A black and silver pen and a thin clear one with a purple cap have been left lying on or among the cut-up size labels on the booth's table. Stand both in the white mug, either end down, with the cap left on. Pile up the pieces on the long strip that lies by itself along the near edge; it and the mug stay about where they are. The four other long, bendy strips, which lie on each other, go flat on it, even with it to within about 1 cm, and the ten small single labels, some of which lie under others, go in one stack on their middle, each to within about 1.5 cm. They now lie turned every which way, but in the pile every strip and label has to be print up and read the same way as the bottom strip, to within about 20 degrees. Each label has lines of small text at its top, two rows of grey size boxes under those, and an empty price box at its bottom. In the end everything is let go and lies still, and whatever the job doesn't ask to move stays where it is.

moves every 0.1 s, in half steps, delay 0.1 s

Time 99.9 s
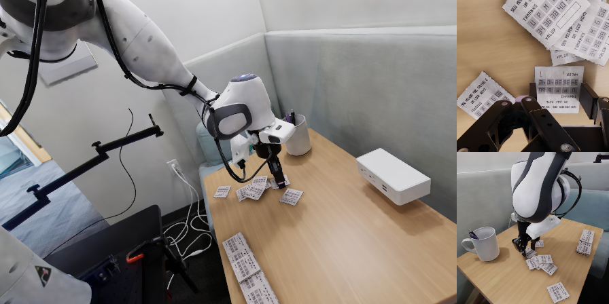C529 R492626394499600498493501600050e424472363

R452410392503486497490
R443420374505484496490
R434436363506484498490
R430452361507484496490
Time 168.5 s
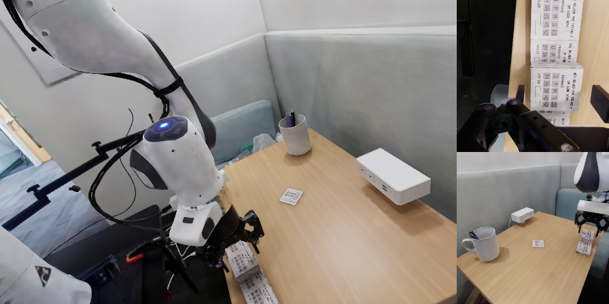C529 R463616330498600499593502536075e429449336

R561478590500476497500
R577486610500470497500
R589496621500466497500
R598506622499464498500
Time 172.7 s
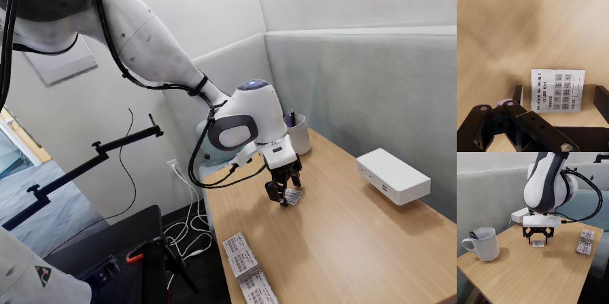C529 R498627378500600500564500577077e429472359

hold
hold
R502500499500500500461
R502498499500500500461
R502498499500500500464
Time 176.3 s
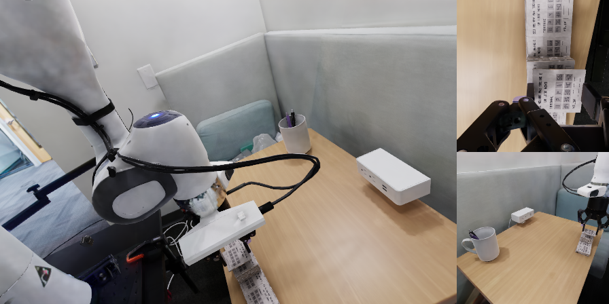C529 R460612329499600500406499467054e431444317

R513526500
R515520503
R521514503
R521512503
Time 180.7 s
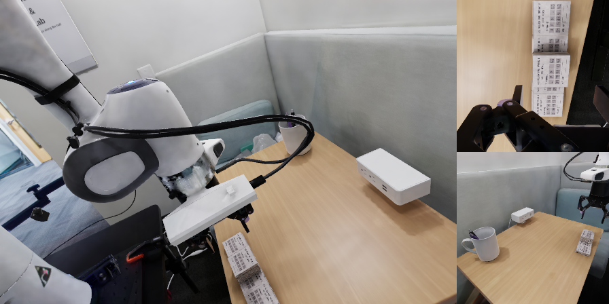C529 R462598329501600501406501466077e416433310

hold
hold
hold
hold
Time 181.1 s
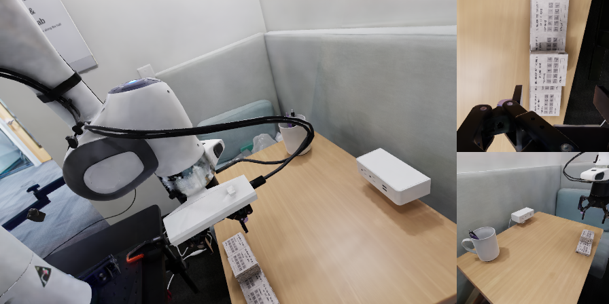C529 R462598329499600501406500465077e416433310

R504500502
R504502502
hold
hold
hold
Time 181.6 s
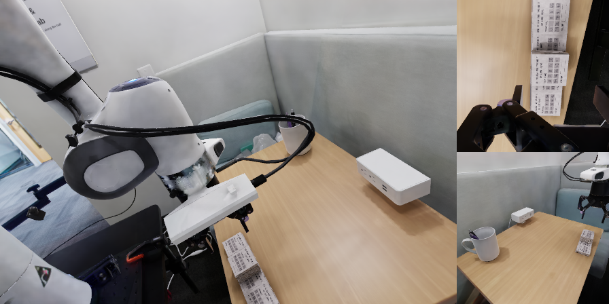C529 R462597329500600501406500465077e416433310

hold
hold
hold
hold
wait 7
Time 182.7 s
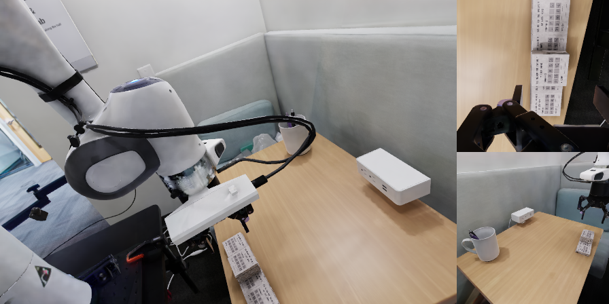C529 R462598329499600501406500465077e416433310

hold
hold
hold
hold
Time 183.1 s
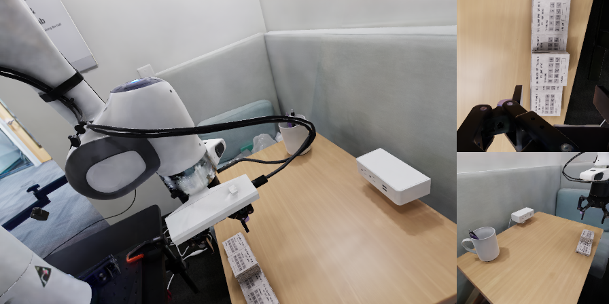C529 R462598329499600501406500465077e417433310

done
